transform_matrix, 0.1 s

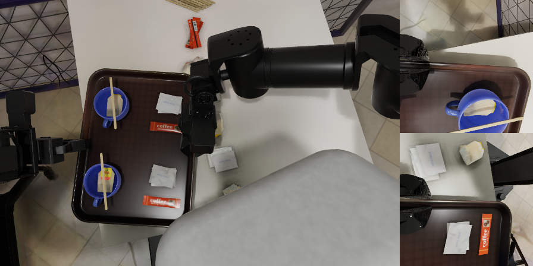R 264 48 80, -45 18 -88, 18 98 11, 12. L 338 337 79, 23 -29 -93, -18 -95 25, 11. Camera 163 45 875, 19 -3 -98, -16 -99 0
right matrix: -0.876 0.183 -0.446 0.264 0.112 0.977 0.182 0.048 0.469 0.110 -0.876 0.080; gripper: 0.012
left matrix: 0.956 -0.185 0.230 0.338 -0.115 -0.951 -0.287 0.337 0.271 0.247 -0.930 0.079; gripper: 0.011

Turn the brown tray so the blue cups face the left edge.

right matrix: -0.884 0.038 -0.467 0.281 -0.014 0.994 0.108 0.033 0.468 0.101 -0.878 0.071; gripper: 0.000
left matrix: 0.965 -0.042 0.260 0.302 0.023 -0.970 -0.243 0.333 0.263 0.240 -0.935 0.071; gripper: 0.000
